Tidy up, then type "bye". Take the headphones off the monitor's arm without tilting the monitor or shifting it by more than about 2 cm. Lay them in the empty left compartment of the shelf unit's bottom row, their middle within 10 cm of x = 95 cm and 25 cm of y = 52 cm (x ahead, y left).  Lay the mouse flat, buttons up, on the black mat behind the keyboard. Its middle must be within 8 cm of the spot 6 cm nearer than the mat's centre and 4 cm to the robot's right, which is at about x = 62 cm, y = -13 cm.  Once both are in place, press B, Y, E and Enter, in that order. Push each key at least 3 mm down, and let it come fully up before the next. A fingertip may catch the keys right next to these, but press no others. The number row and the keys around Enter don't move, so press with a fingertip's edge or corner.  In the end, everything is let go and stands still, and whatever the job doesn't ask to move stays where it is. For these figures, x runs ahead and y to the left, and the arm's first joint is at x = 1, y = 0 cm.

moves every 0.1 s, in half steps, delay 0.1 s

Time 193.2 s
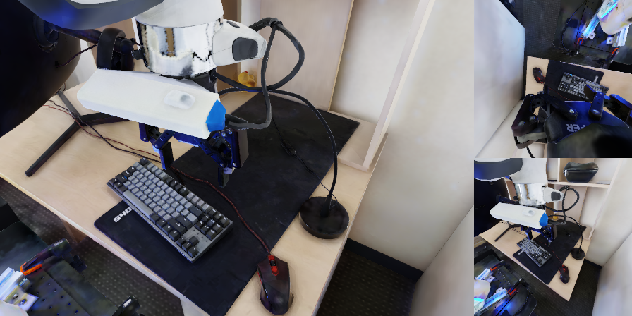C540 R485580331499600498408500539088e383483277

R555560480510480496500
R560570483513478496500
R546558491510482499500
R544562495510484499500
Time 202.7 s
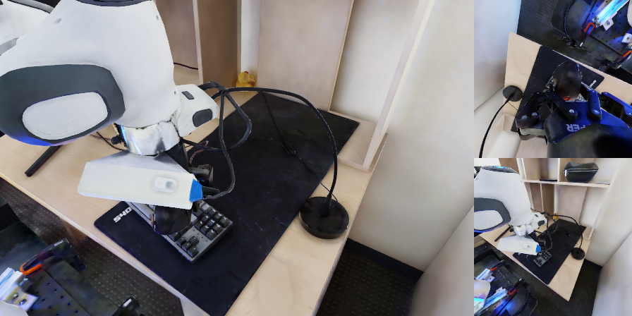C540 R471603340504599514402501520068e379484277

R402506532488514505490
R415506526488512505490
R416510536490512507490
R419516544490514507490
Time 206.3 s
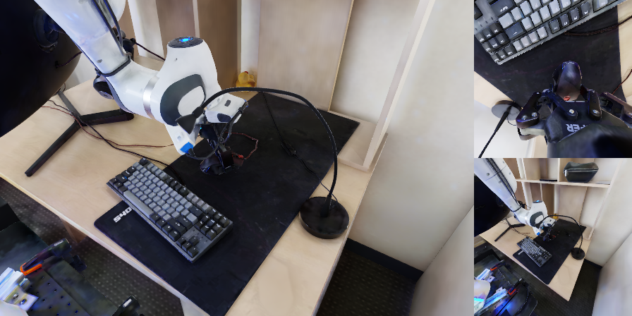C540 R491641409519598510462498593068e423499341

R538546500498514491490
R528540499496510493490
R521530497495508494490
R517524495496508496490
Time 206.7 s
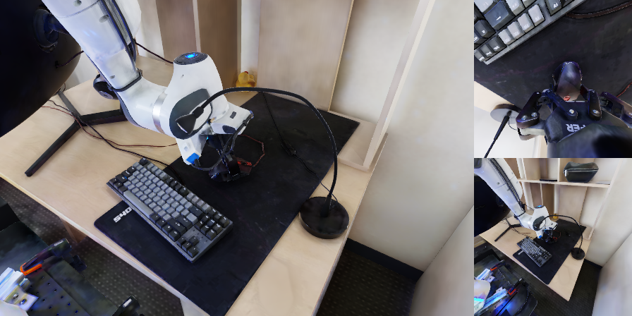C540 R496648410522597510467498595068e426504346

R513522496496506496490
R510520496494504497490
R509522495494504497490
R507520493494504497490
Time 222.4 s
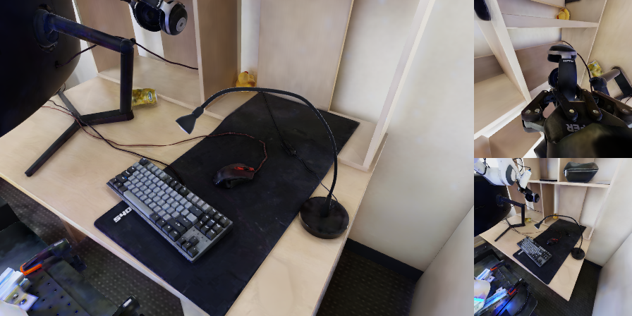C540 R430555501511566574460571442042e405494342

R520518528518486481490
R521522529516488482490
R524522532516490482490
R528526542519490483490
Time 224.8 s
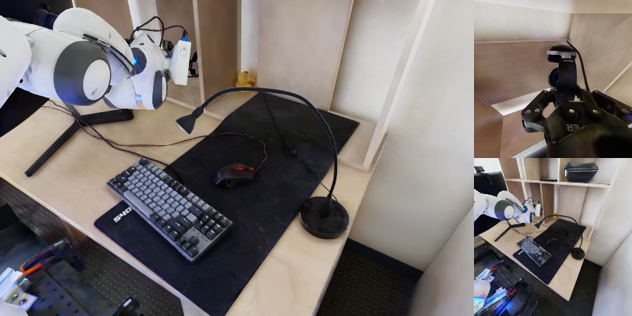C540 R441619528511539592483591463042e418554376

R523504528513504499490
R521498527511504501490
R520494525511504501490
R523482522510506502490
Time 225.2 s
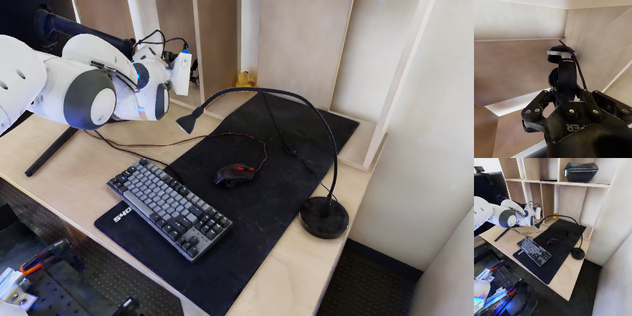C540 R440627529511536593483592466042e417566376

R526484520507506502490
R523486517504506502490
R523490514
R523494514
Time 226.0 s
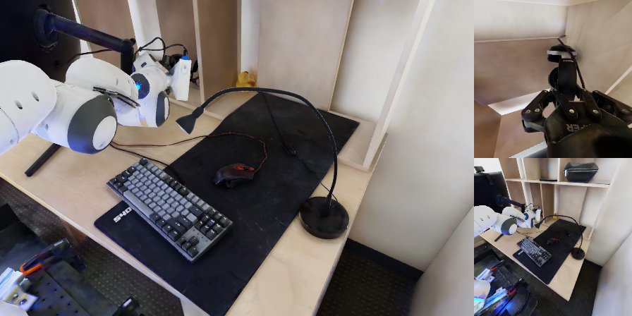C540 R440629531512531594483594471042e414578376

R525498510496504504490
R524496508494504503490
R525496507494504503490
R525494507494504503490
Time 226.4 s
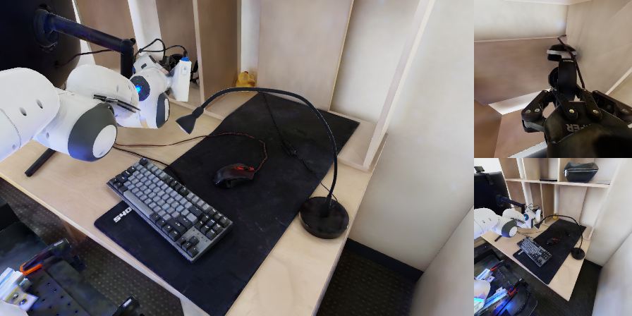C540 R440630532512530595483595473042e414581375

R525494507493504504490
R524496505494502503490
R518498502
R513500499
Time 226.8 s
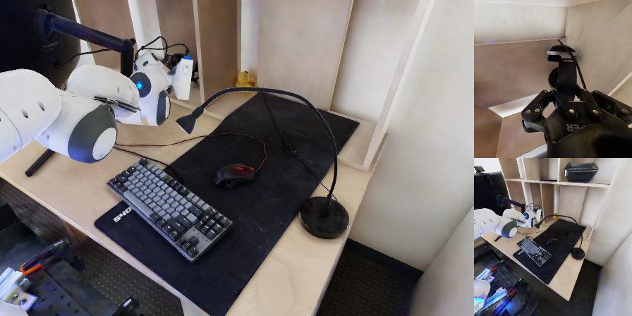C540 R442629533512532594480594471042e414582375

R507502499
hold
hold
hold
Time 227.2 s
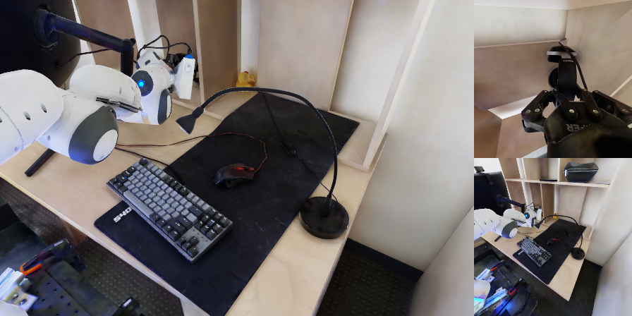C540 R443629533513532594481594470042e415581375

hold
R499502499499500499540
R499502499500500500540
R499502499500500500540
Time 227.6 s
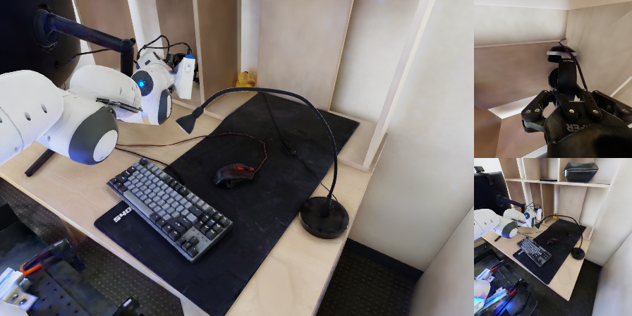C540 R443629533513532594481594470046e415582375

R497498500500500500537
R496494501501500501527
R494492503501500501517
R494492503501500501508
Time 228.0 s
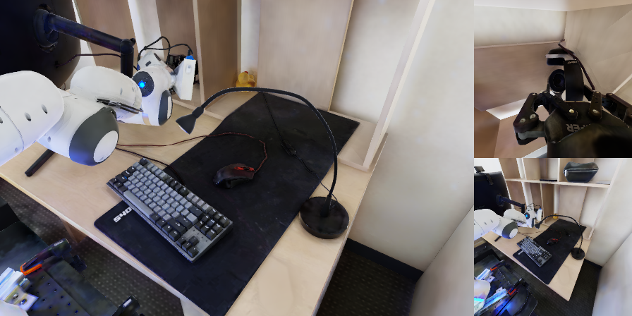C540 R444630533513533594481593470084e415582375

R494492503
R494492503
R496492501
R496492501
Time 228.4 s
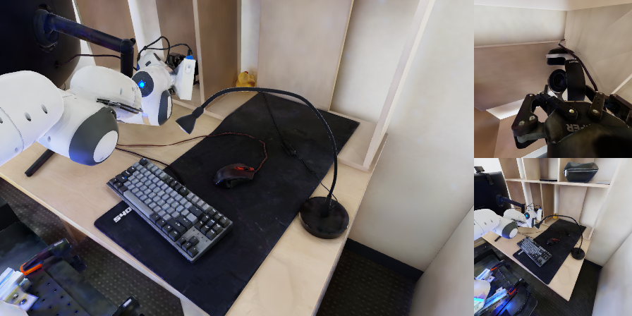C540 R443630533513533594481593470088e415582375

R497494500
hold
hold
hold
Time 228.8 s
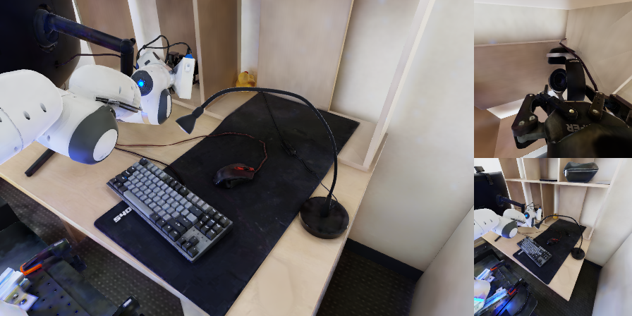C540 R443629533513533594482594470088e414581375

hold
hold
hold
hold
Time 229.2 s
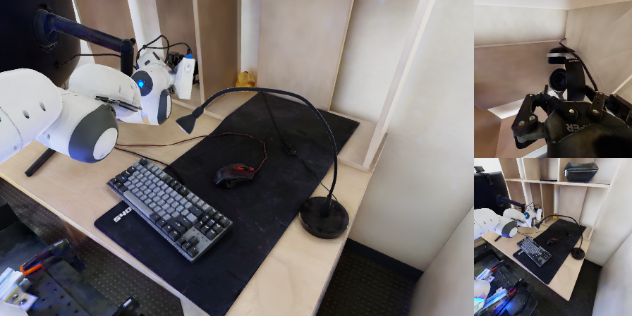C540 R443629533513532594481594470088e415581375

hold
hold
hold
R500504476496500498500
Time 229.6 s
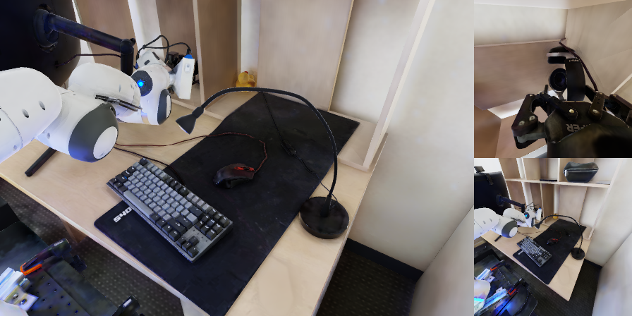C540 R443629533512532594481593470088e415580375

R497506452490500498500
R492506426482498498500e519338509
R489506407475496499500
R484518390464496505500
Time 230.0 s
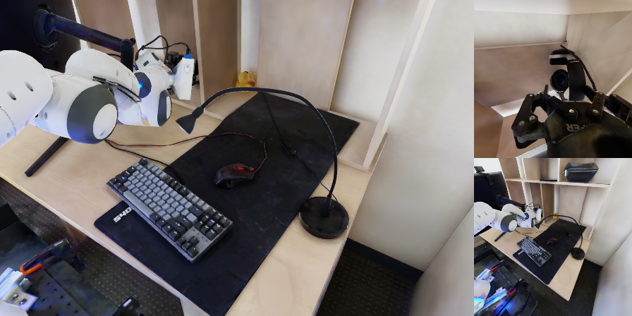C540 R445625529514530594483595472088e416570376

R472552366453494513500
R458592376454494515500
R443620390458492514500
R435612419468490510500
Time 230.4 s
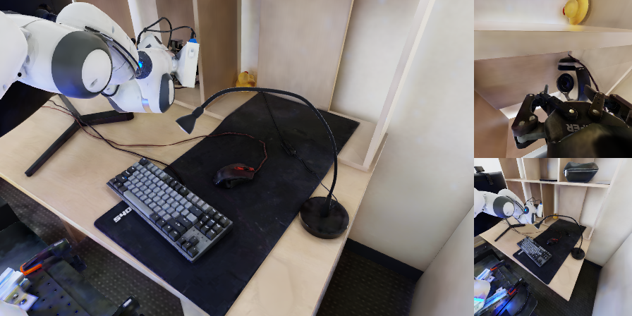C540 R449618520515539591481591464088e420548374

R446556449480492508500
R466504450480492510500
R479476435475494514500
R485468424471494518500
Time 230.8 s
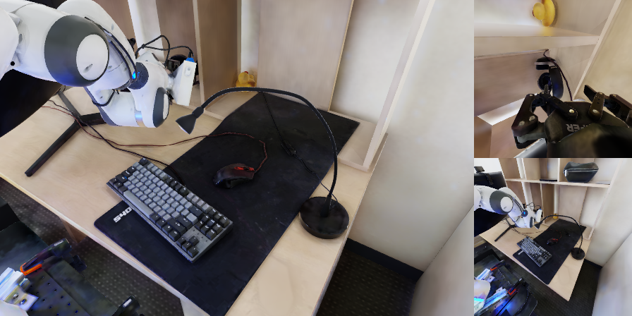C540 R446630509512550586476585453088e422541372

R486468413466498522495
R480470407465500524495
R474476418468500521500
R474476418468506521492
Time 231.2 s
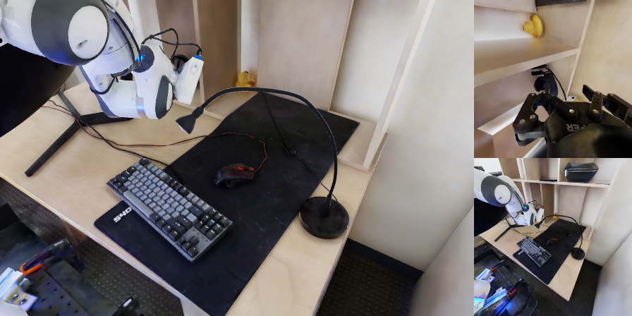C540 R450627496508563578465575443082e428527363

R476476417466512522492
R474478442474508516494
R479476444474514519490
R483476443472520520490
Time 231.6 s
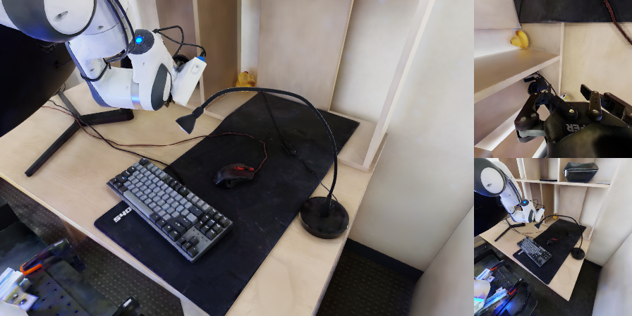C540 R450626483507574567454562437073e429516355

R487478441472528523483
R489474440471530521490
R490472441471532521482
R493472444471534521490
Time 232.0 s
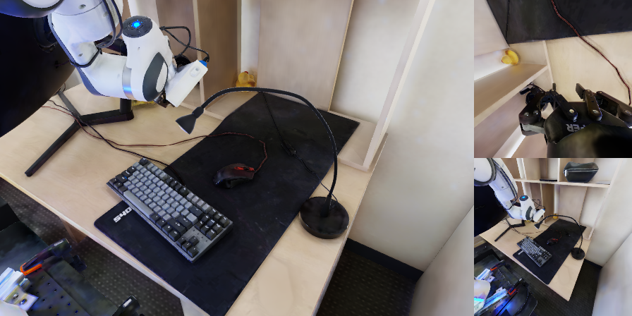C540 R452625472508583555437547438053e426508350

R494472446471534521483
R494472449472534520490
R491474451472536517484
R490474453472536517491
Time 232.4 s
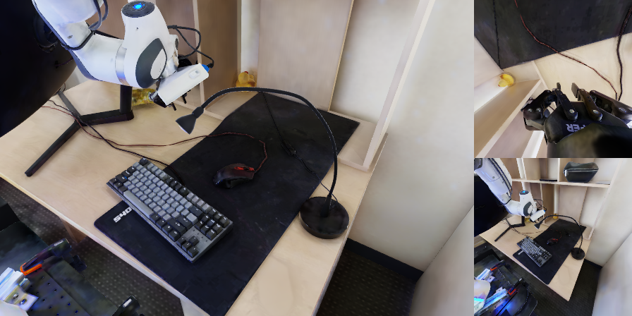C540 R455624460508591540420530448033e422501345

R487476455471536516486
R484476458472536514492
R482478459473536511477
R482480459473536511483
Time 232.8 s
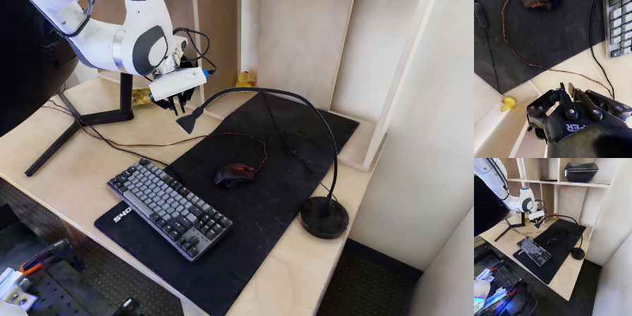C540 R456624449507597524408516465015e418497342

R481482461471536510486
R481484464473536509500
R479484468471536507500
R479486471471536504500
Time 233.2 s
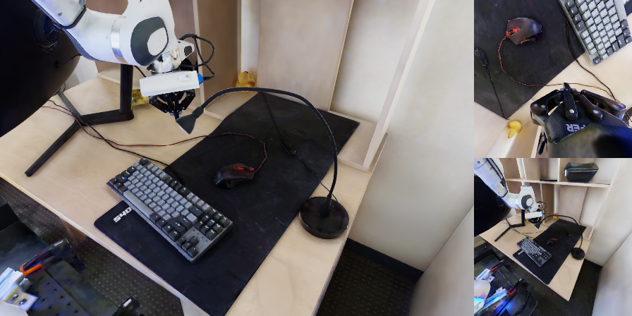C540 R456624437505600508401507485000e415495340

R478486476470534503500
R481488479472534501500
R481490482472534499500
R482492484470534497500
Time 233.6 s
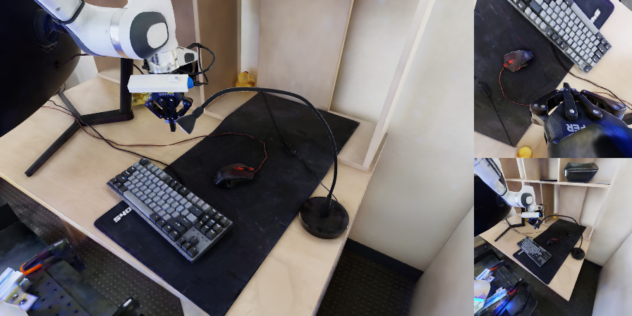C540 R455625427502600492400503508000e414495340

R484494485468534494500
R485496487468534494500
R488500489466532493500
R489504491466532493500
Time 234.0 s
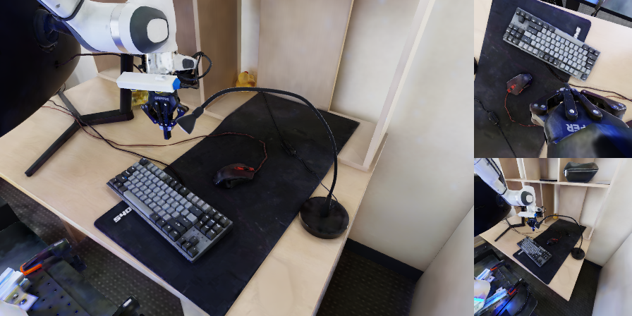C540 R452625418498597476405506530000e413495341

R490508492466532493500
R492510494466532493500
R492510494466532493500
R492510497468530494500
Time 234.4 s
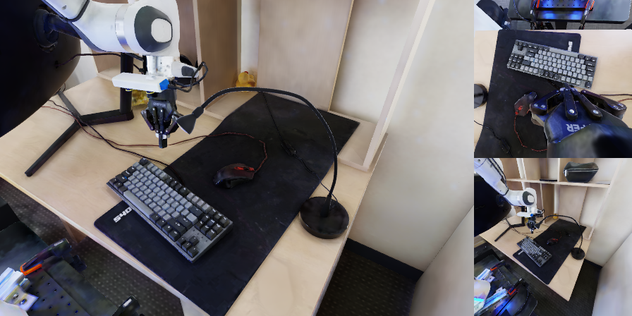C540 R450626409494592461414514548000e413497344

R492508510475520496500
R491506517480516499500
R488504519483514499500
R488502522484512501500
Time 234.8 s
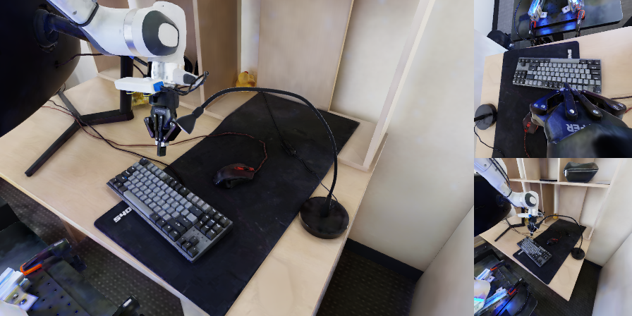C540 R450627403489587451423523559000e414500347

R487502525486510499500
R489502529489506499500
R489502529490506501500
R489502526490506501500
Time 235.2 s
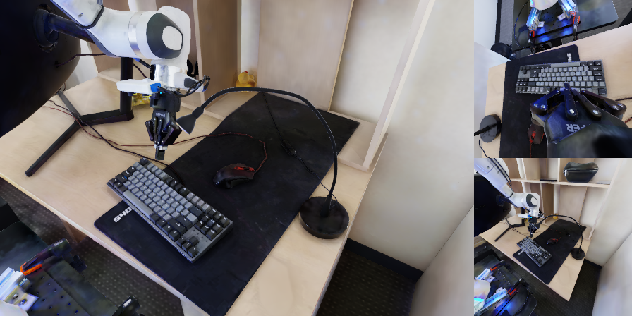C540 R449628400485583447428528564000e415501348

R489502526490506501500
R491502532493502501500
R491502538494498503500
R491500541497494503500
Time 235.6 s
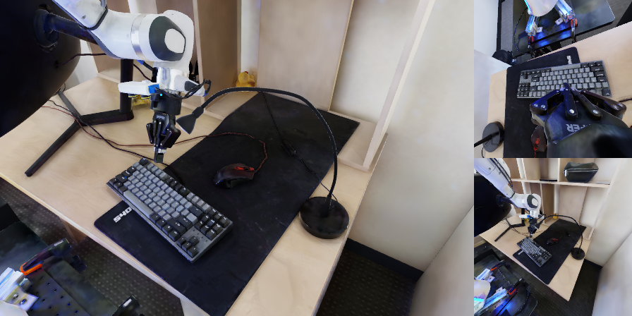C540 R449628398483582445432531567000e416502349

R492500542497494503500
R492498542499492501500
R492498542499492501500
R495498542499494501500
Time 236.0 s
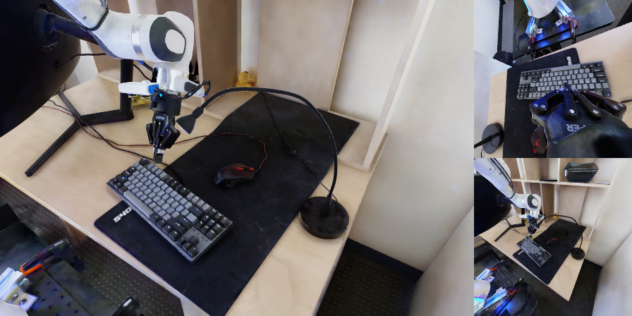C540 R448628398482581443432531566000e416503350

R502496541
R510492534
R512490525
R509490513
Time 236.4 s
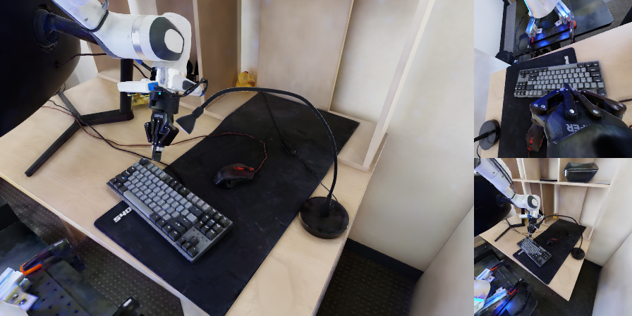C540 R447629402483580442430532564000e416505353

R504492504
R501496499
R500498494
R499500496
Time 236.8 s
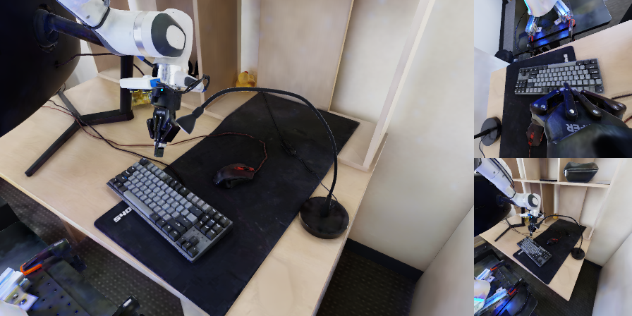C540 R448628403483580443431532565000e416506353

R499500496
R499500496
R499500496
R499500496
